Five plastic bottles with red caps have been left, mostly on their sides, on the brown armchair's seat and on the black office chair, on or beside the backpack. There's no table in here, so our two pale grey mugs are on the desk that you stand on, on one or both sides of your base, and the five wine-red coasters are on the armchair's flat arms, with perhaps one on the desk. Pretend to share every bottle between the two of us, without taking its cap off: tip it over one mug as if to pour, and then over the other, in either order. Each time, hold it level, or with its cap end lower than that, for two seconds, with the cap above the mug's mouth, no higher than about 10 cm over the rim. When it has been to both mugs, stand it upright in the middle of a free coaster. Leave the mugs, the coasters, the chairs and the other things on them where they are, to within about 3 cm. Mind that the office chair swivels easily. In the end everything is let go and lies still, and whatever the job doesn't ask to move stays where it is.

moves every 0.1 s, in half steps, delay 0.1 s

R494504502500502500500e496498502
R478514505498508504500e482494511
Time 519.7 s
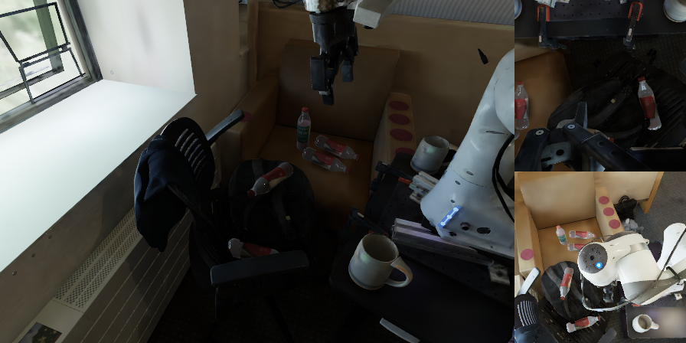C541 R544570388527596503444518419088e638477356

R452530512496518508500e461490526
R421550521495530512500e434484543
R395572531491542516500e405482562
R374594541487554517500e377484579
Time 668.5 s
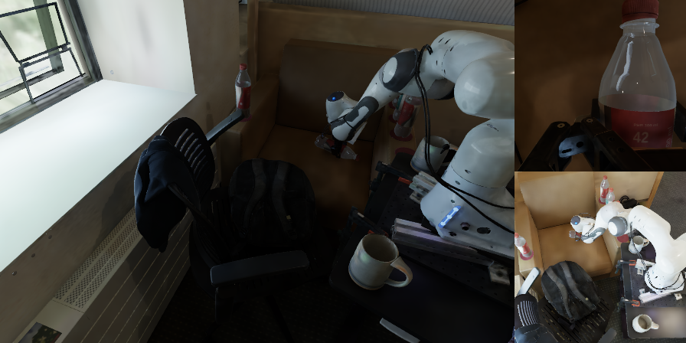C541 R607721542530594517443531424064e617583448

R502500502502500500460
R502500502502500502460
R502500502502500502460
hold
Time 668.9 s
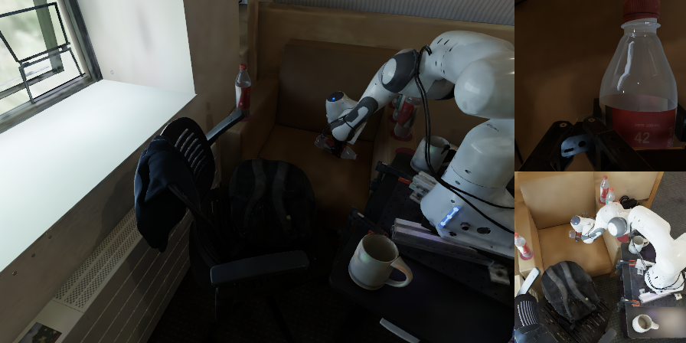C541 R608721542530594517444532424063e616583447

hold
hold
hold
R500486496
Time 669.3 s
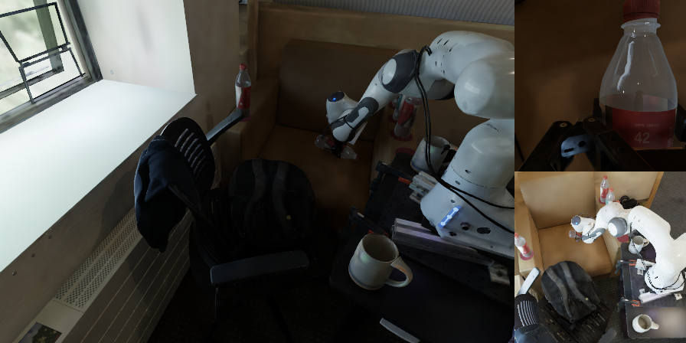C541 R608721543529594518444532424063e616583448

R500470494
R499434482498504500490
R501400468498506500490
R502362448498508498490
R503334426496510496490
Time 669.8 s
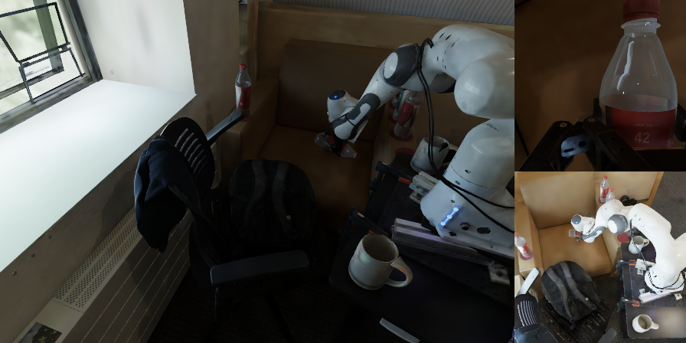C541 R607717542528594519442532425063e617576449

R507362428494508496490
R508366414494508496490
R508372408494508496490
R506388412496506498490
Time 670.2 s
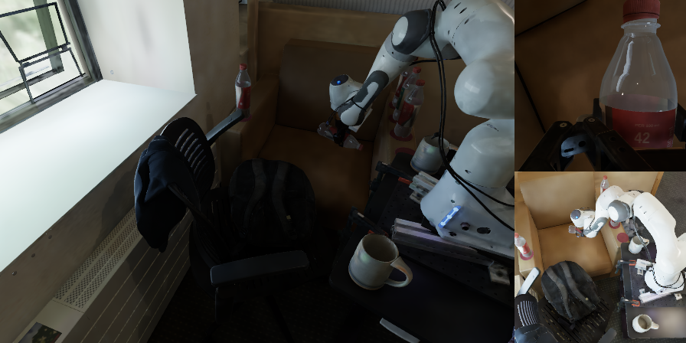C541 R607702539529594518439532428063e617557452

R505400424496504498490
R505424442
R504446458
R503462470
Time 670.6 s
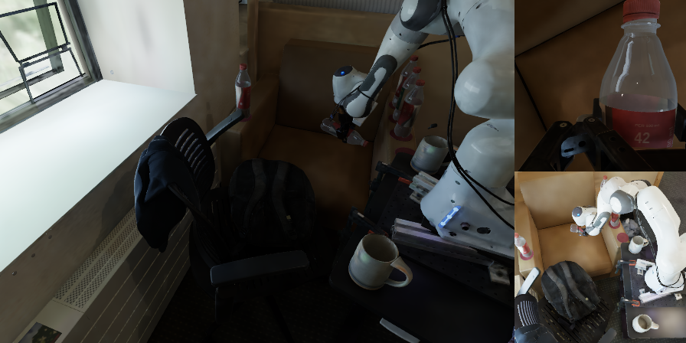C541 R607690530530594515436531429063e618542451

R501472478
R499476484
R499474488
R498476490
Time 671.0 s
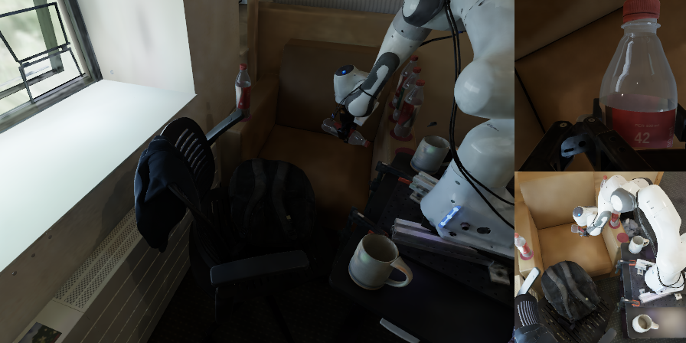C541 R608689528530594514436531429063e618539451

R498480494
R496488496
R496496496
hold
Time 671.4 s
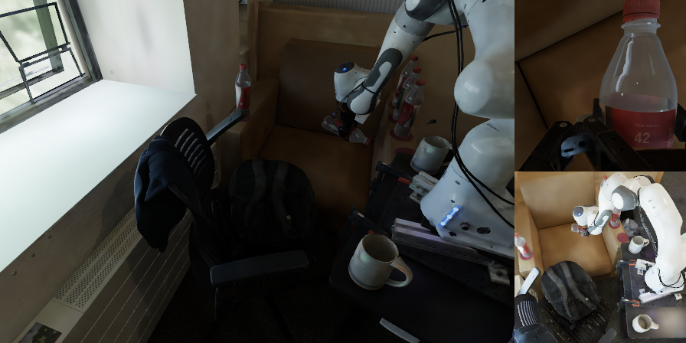C541 R608686527530594515437532429063e618536450

R500506500
R502506502
R502504504
R500504504
R500504504
R500504504
R500504504
R500504504
R500504504
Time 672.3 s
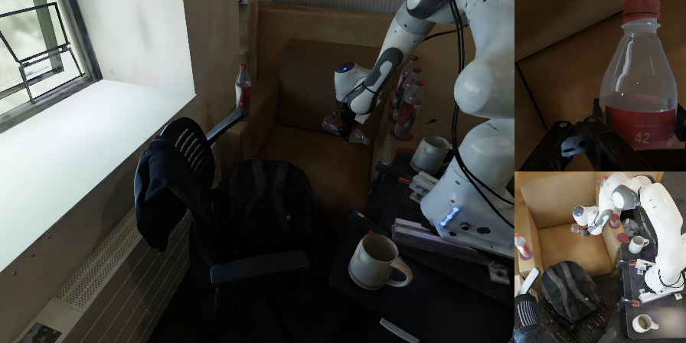C541 R607686526530594515437531429063e619535450

R500504504
R500498502502502498490e494500500
R504482496502506496490e492482494
R507452484504512492490e485454485
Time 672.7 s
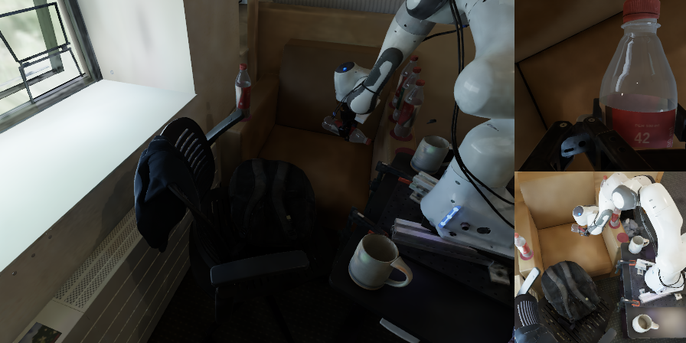C541 R608686526531594514437531429063e618535450

R515416469505518486490e479420471
R522374449509524482490e470380453
R531336423513532477490e465344429
R544308396517538473490e464318405
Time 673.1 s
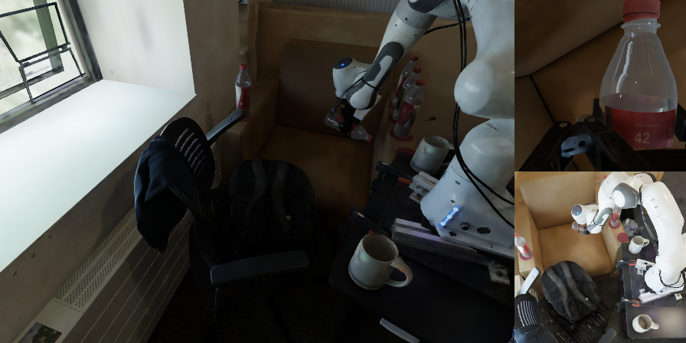C541 R609678525536592514432536436063e617529447

R558292369521542469490e465304379
R549338388515532477490e474346397
R557336371519534477490e481348379
R566336351523538477490e488352358
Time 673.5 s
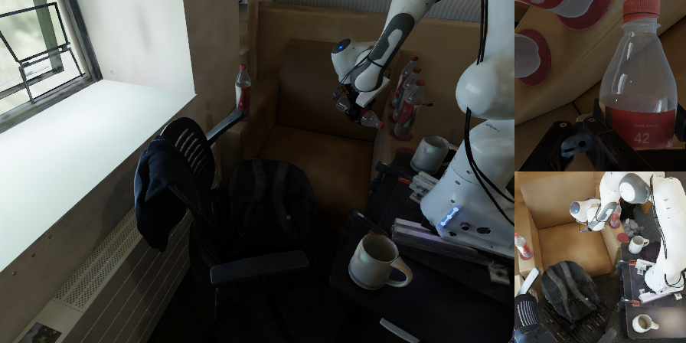C541 R614655514550586513427550453063e613508436

R579326326529546477490e495348332
R560362359523534483490e498380360
R559364347525534483490e507386342
R563372335527536485490e517398331
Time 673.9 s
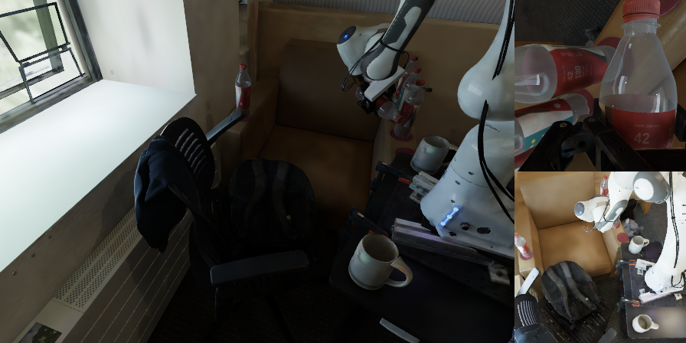C541 R623635496562578512427562473063e612492420

R570376319531540485490e526406317
R570384315533538487490e536416308
R564400323534534489490e542430312
R555420341530528493490e545448330
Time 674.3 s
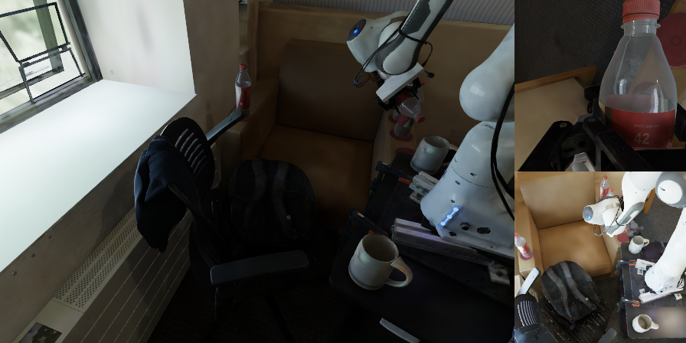C541 R632622478571570509430571494063e614481404

R542442370524522495490e542464356
R528460405518514499490e535478390
R515476439512508501490e525486425
R506486464506504504490
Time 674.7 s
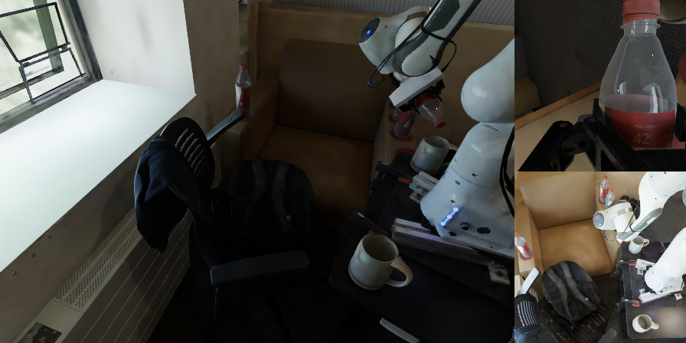C541 R639612459576565509435575512063e618475385

R501490478
R499494484
R499494486
R499496486
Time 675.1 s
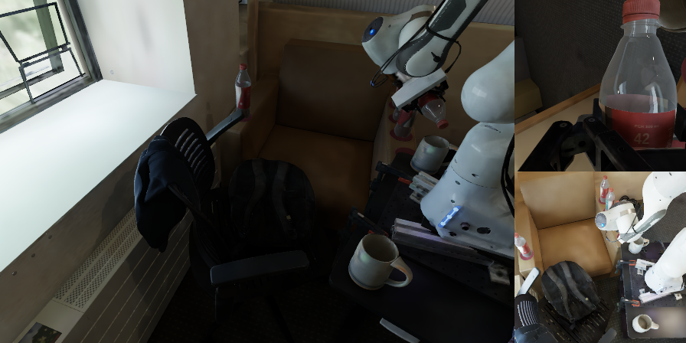C541 R640611457576565509435574514063e619475382

R499496486
R498496490
R496498492
R496500496
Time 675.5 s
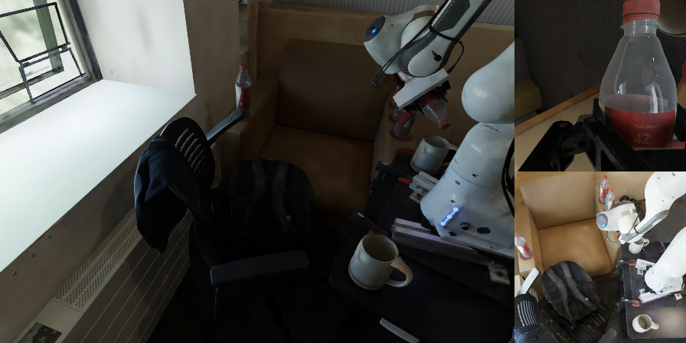C541 R640611456575565509434574514063e620475380

R496502498
R498504500
R498504500
R498504500
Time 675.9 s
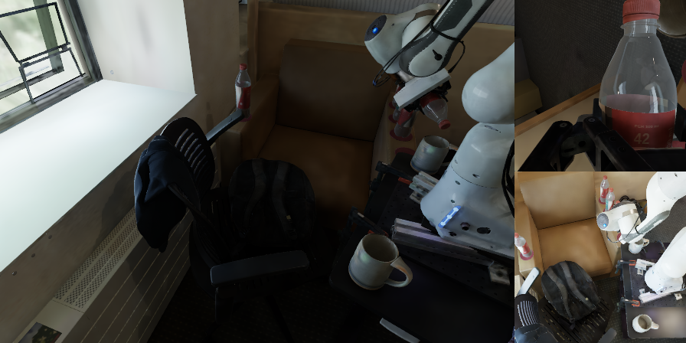C541 R640610455575565510434574515063e621474379

R498504502
R498504502
R498502504
R498502504
R498502504
R498502504
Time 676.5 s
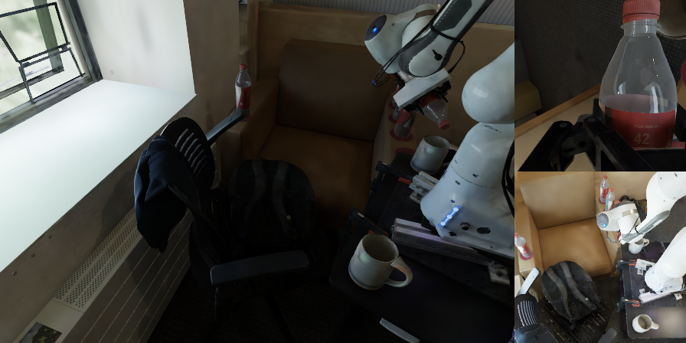C541 R640610455575566509434573515063e621474379

hold
hold
hold
hold
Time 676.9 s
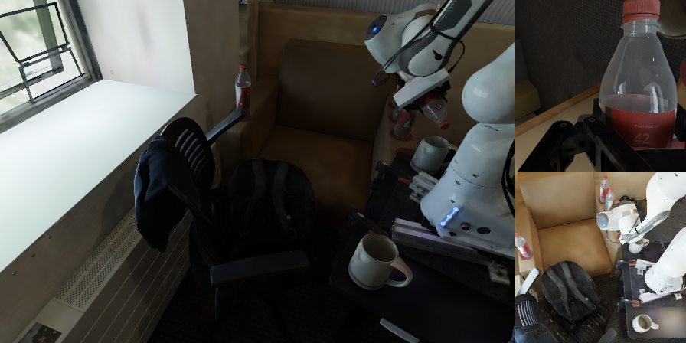C541 R640610455575566509433573515063e621474379

hold
hold
hold
hold
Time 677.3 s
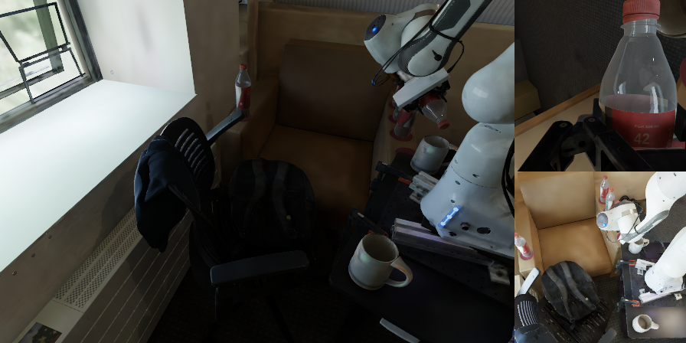C541 R640611455575566509433573514063e620474379

hold
hold
hold
hold
